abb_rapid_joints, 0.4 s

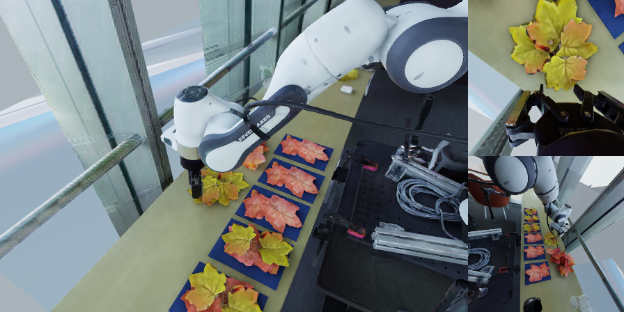R joints 14 64 4 -71 -9 142 -21, 733 208 29, 10 0 -99, -68 73 -7, 77. Camera 345 637 682, 37 -64 -68, -87 -50 0
MoveAbsJ [13.6,64.0,3.7,-70.8,-9.1,142.1,-21.3], vmax, fine, tool0;
g_MoveTo 76.6;

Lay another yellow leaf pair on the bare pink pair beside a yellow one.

MoveAbsJ [13.6,66.8,4.0,-67.2,-9.4,140.7,-22.7], vmax, fine, tool0;
g_MoveTo 76.9;
